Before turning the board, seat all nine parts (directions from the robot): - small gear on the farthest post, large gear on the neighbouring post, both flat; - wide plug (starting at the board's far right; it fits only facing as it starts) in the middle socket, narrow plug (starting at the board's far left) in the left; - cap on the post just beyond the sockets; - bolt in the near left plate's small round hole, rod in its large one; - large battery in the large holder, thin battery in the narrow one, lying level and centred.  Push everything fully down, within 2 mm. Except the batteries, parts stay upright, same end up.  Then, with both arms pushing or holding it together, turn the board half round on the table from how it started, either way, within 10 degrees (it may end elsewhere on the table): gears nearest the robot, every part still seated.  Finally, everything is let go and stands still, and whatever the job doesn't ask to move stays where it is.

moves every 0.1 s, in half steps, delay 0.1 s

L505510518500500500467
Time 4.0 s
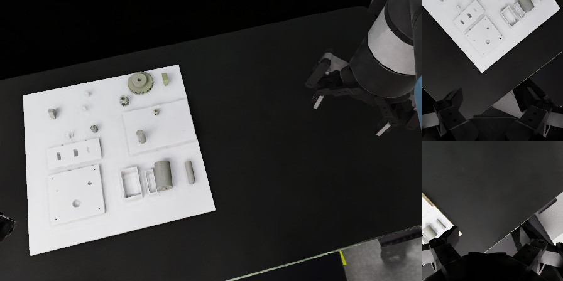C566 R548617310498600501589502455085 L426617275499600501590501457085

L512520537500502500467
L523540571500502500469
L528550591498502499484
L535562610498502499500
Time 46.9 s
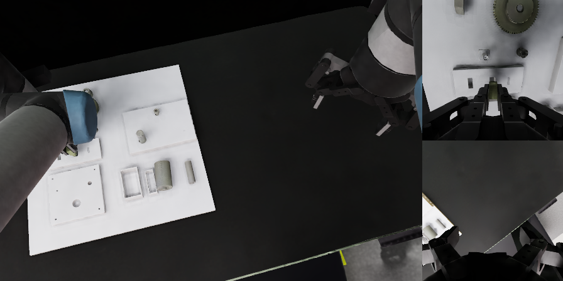C566 R548617310498600501589502455085 L423681325521597488595483526012

L501500504
L501498504
L501496502
L501496502
L501496502
L501496502
L501498502
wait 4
L499500502502500499490
L500502500
hold
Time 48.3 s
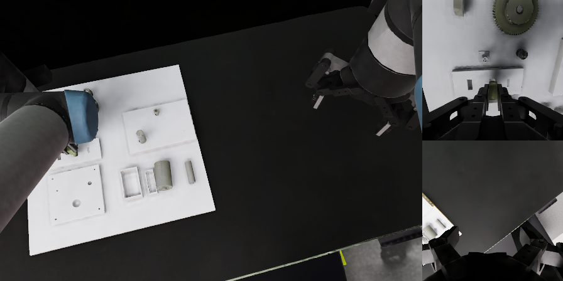C566 R548617310498600501589502455085 L423681325521597489595483526012

L499504498
L499506498
L498506499
L496506501
L496506501
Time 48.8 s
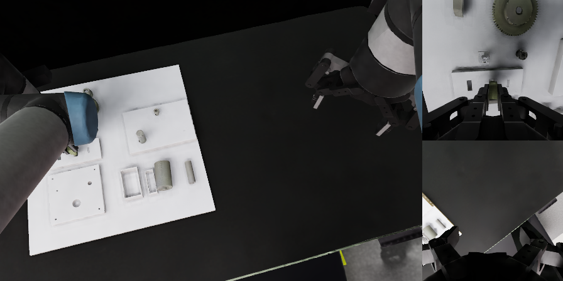C566 R548617310498600501589502455085 L423681325521597490595482526012

L496506501
L498506501
L498506501
L498506499
L498506499
L498504499
hold
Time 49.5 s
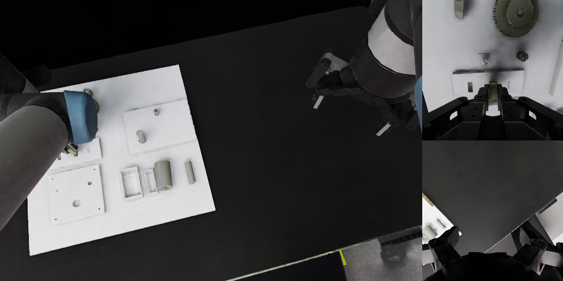C566 R548617310498600501589502455085 L423682326521597489595482526012

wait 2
L499500498
L499496498
L499494498
L500490500
L500490500
L502492501
L502496499
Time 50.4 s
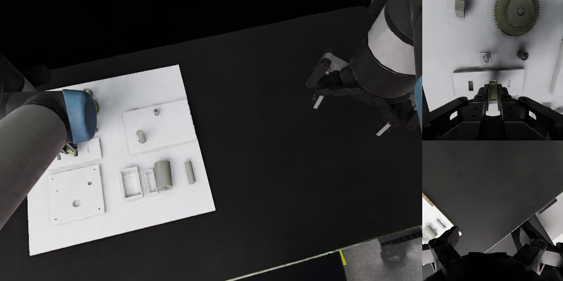C566 R548617310498600501589502455085 L423681325521597489595482526012

L503496497
L503496497
L502496499
L502496501
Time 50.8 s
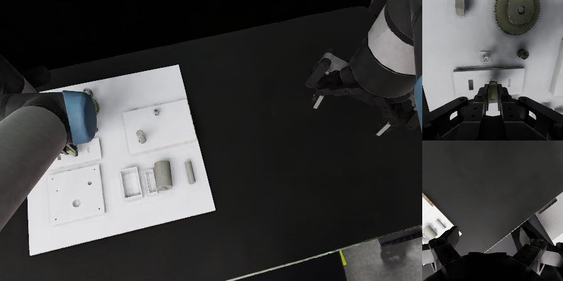C566 R548617310498600501589502455085 L423681325521597489595482526012

L502496501
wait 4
L502502501
L502504499
L502504499
